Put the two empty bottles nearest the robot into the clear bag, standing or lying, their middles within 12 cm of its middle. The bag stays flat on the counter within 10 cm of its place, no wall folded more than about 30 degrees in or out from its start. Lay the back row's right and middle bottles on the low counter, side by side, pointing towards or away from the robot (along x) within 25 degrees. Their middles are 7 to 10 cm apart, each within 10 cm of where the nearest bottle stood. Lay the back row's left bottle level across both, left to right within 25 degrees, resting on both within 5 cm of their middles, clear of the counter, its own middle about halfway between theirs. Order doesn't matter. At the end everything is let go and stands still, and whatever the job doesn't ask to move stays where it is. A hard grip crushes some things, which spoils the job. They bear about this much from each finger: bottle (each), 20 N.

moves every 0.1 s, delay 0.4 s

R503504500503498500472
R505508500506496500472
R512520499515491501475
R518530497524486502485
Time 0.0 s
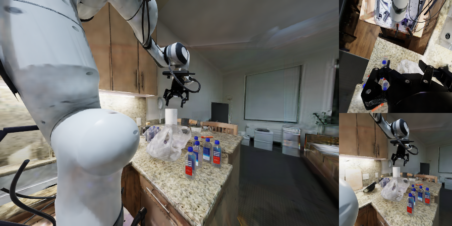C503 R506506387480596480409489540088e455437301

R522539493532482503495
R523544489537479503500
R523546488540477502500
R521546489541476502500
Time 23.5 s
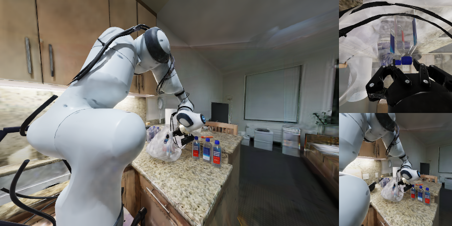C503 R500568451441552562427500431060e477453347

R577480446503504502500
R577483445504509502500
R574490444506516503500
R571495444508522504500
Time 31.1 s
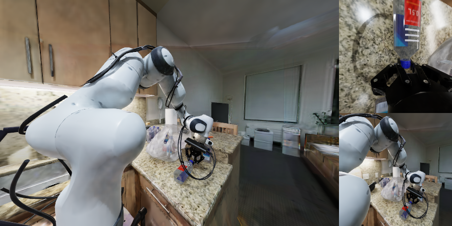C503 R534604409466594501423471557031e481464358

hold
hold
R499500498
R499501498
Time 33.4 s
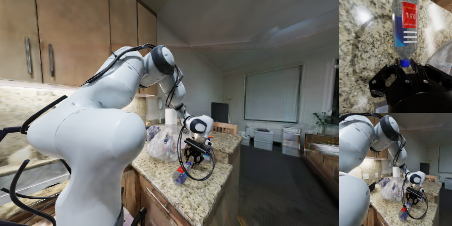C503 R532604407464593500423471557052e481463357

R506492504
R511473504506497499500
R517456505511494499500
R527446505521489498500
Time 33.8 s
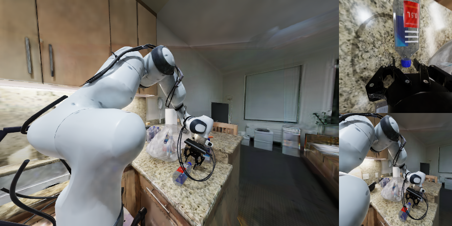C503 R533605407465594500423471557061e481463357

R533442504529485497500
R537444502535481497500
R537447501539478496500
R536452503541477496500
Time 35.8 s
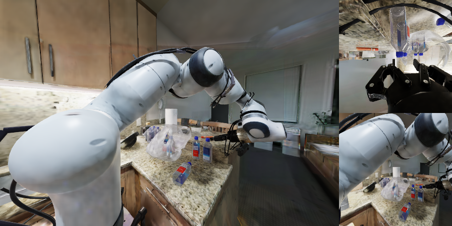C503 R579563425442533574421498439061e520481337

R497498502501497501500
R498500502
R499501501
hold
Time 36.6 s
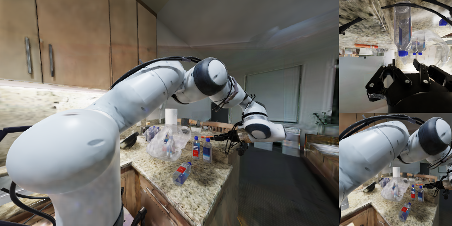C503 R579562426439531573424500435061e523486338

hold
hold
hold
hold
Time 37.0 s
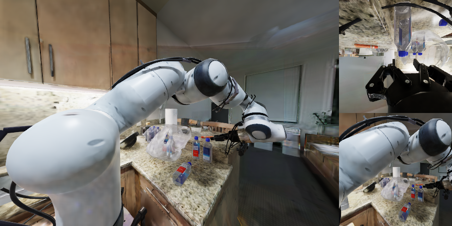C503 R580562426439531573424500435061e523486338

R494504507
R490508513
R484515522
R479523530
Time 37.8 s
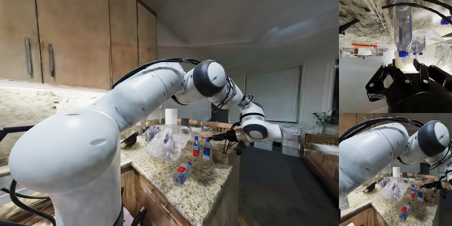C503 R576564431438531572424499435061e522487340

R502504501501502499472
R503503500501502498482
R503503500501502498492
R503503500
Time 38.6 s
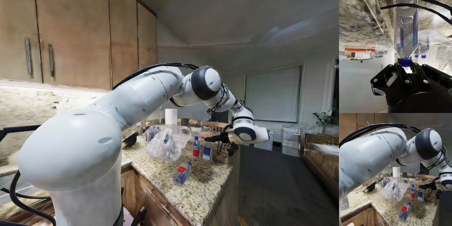C503 R572568437438531572424498435031e521488343

R498503498
R498503499
R498496495
R498489491
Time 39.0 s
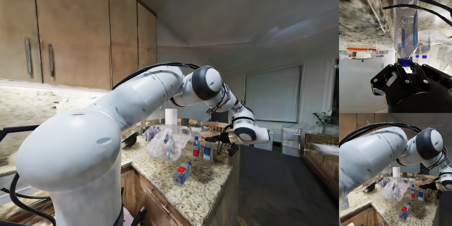C503 R573568437439530573424500436031e521488343

R496485484494503499500
R493481478489506499500
R487484471479513498500
R481487468471518497500
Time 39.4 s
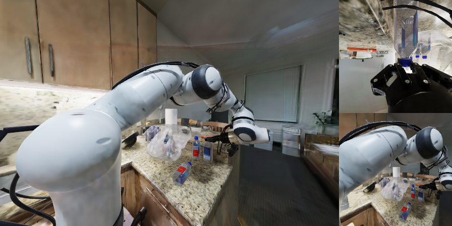C503 R573568437439531573423500436031e520486342

R474490466464522497500
R469493463461525497500
R466498462460527497500
R466500462461528497500
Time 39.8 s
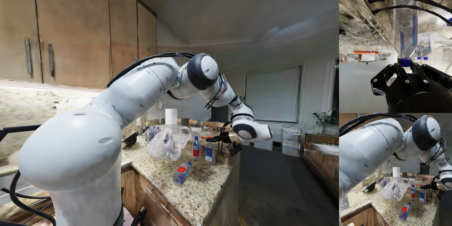C503 R574568431449543575416495446031e513475341

R468504463462528497500
R471508465463529497500
R474513468463530497500
R477517470463530496500
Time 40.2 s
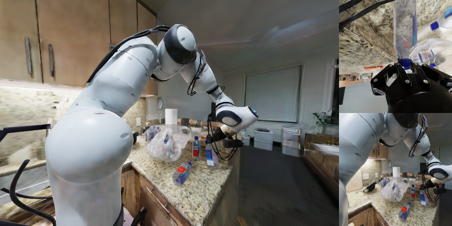C503 R568571421471574560405484474031e496458340

R480521472463530496500
R483524474463531495500
R487526475463531493500
R492528475462532492500
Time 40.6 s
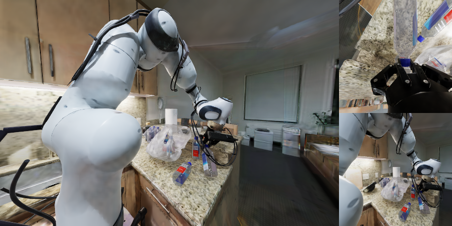C503 R559578410488594531401485507031e482451340

R496529478464529492500
R502526481465527492500e491539552
R510530488472521493500e498543550
R515534493478516493500
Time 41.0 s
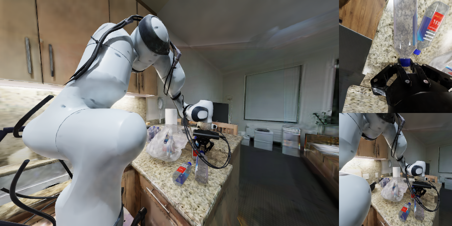C503 R550586401496600497407497537031e475452346

R517530498485511495500
R515524502490508496500
R513511505493506497500
R511501508496506498500
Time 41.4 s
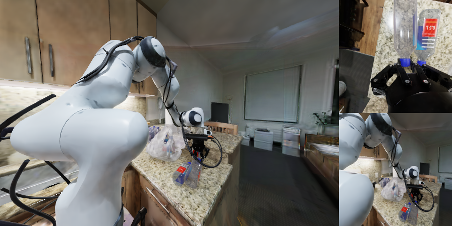C503 R546597395497596471416513553031e472460357

R510495509498505499500
R509492509498505499500
R508492509498505499500
R507493508498505499500
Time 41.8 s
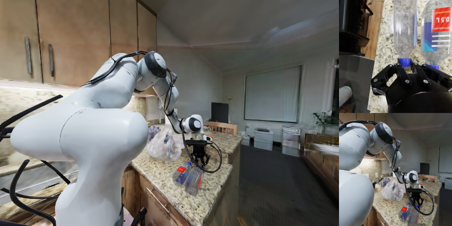C503 R547605393499593464418519554031e472466363

R507494507498504499500
R506497505499503500500
R504499503
R502500501
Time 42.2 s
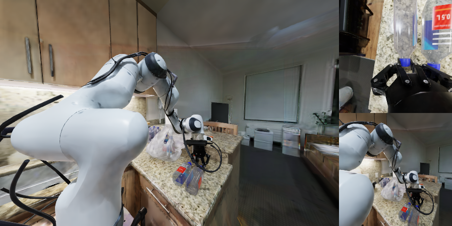C503 R548603394498593464419520556031e473467364

hold
R498501501
R498500500
hold
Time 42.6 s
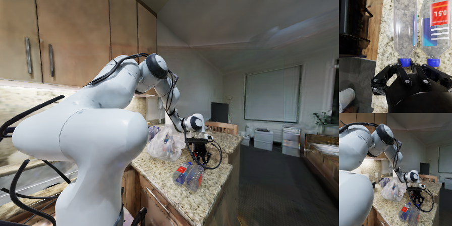C503 R550602395497593463421520558031e474468364

hold
hold
R501502499
R502505499
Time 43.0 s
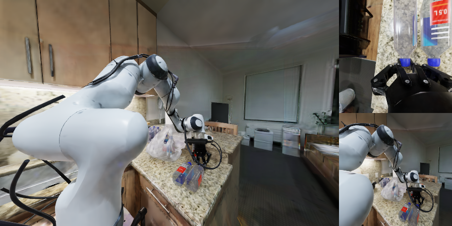C503 R550603395497593463421521558031e474469365

R503508499
R504511499
R504510500500500499530
R504508502501500499530
R504506503501500499528
R503505504501500499518
R503504504502500499509
R503504504
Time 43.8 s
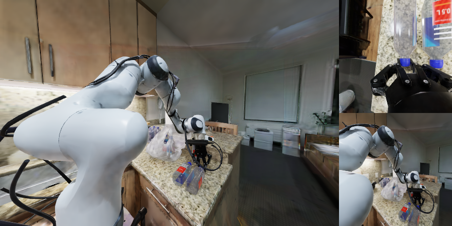C503 R550605394497592462421521558042e475469365

R502496504
R502488504
R501472509505497499500
R501458512509495499500
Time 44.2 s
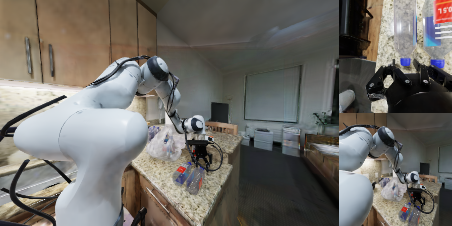C503 R551605394497593462421521558061e475470365

R500452519518490498500
R498451522526485498500
R493454523534481498500
R488457523538478498500
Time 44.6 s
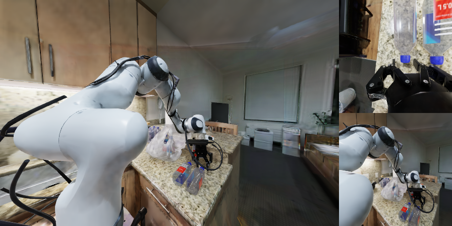C503 R553602397499594465421520558061e475467363

R486458523540476498500
R486459522539477498500
R488466512529482498500
R491468510526483496500
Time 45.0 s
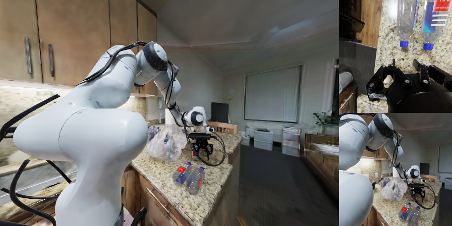C503 R557590409507600495413509549061e475458354

R491475507519486496500
R491475512521485495500
R492479510518487495500
R494476514522485495500
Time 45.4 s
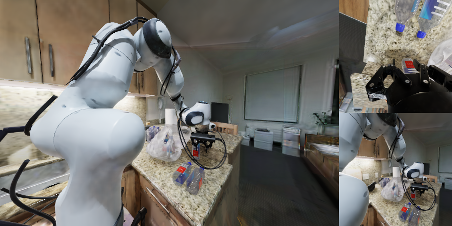C503 R556581417506595531406495534061e478450342

R496478511518487495500
R497472519525483495500
R498467525531481494500
R499463530536479493500
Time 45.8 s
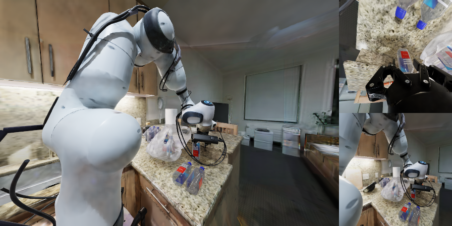C503 R556576422505586551403492522061e481448337

R501466527533481493500
R502472524529483493500
R500483519521487494500
R499492516515490495500
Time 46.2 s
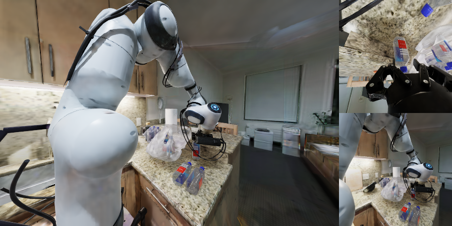C503 R555568429497568573400492504061e484448334

R497498511508493496500
R497500508505496497500
R496500505503497498500
R496500503502498498500
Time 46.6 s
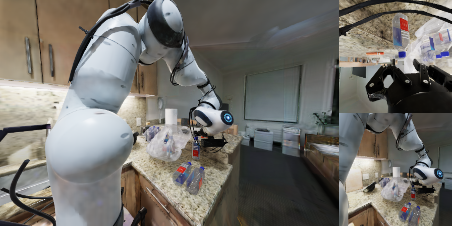C503 R557560434489547587401497489061e488449333

R497501502501498498500
R497501501
R497501501
R498501501
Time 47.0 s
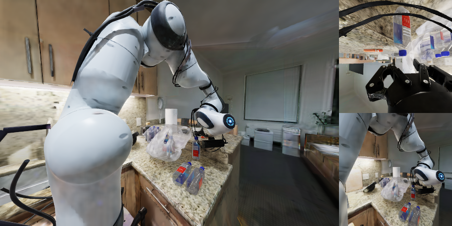C503 R556560436488545588401498487061e489450334

R498501500
hold
hold
hold
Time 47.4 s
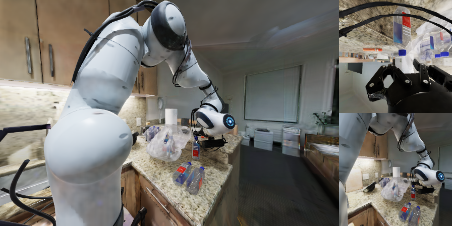C503 R556560436487544589401500486061e489451334

hold
R498506508
R498511515
R497521527500499500500
R497528537500498500500
R500529536
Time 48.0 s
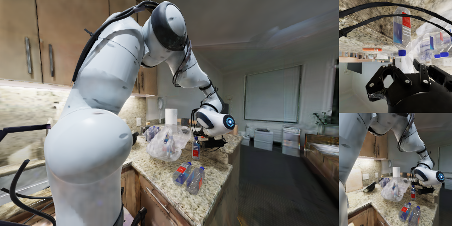C503 R556560436487544589401500485061e490451335

R502527531
R505518520498499499470
R507510510498500499470
R508504505498501498473
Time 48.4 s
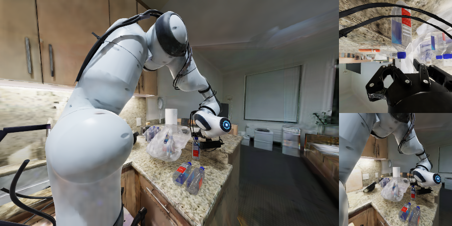C503 R553565444485543589401499484061e492454339

R507501502498501499483
R505500500498501499493
R505501500
R503501500
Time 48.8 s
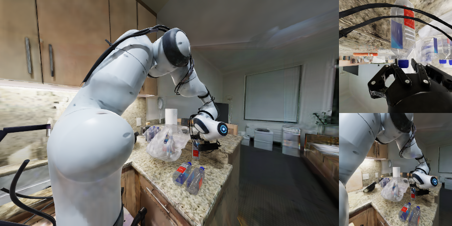C503 R553570449483543589402499482038e494458343

hold
hold
hold
hold
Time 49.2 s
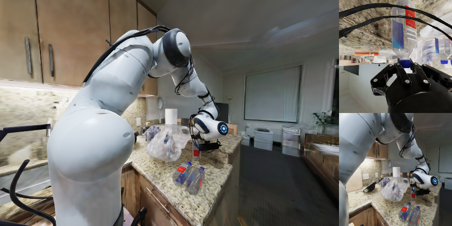C503 R554570449485543589401500483031e494459343

hold
R501495495
R504489491
R507481482499504505500
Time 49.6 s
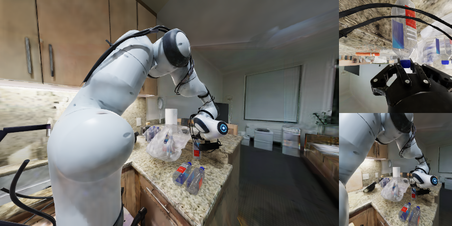C503 R555570449485544589401500483031e494459343

R510472474498508509500
R508470465496515517500
R503472458493520523500
R498475452492524529500
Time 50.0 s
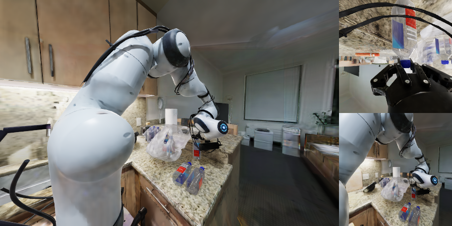C503 R555569449485545588401498484031e494458343

R494477449491526533500
R493477448491527535500
R494477448491528535500
R492480446491529535500
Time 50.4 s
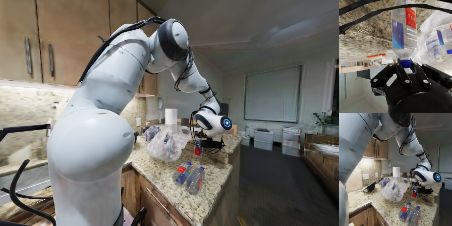C503 R561564441492548587402478503031e491454338

R490483445491529535500
R484490440491529536500
R480496436491529536500
R474504430491529536500
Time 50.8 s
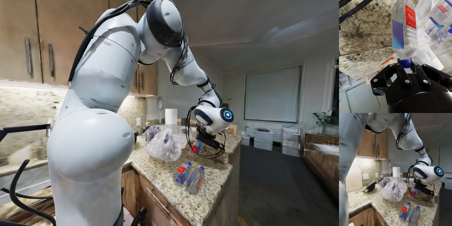C503 R562559428499556583421448533031e485447331

R470510427491529536500
R467517428491529536500
R466521430492530536500
R466526436492530536500
